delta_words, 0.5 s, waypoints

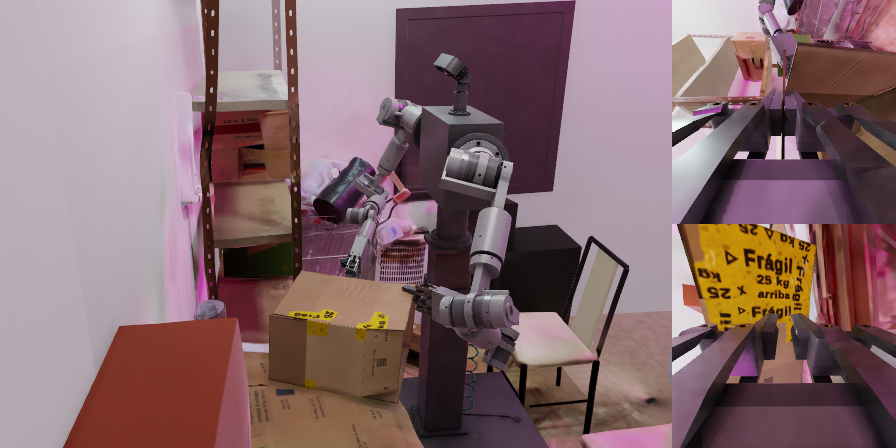R 34 870 1758, -29 42 -86, 3 90 43, 14. L 212 779 1559, -63 6 78, 5 100 -4, 2. Camera 1060, 0 34 94, 100 0 0

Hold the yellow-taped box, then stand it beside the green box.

R right 8 up 35 away 13 tipnear 7 ccw 2 tipleft 2 open 10 L right 7 up 2 near 44 tipnear 1 cw 13 close 2
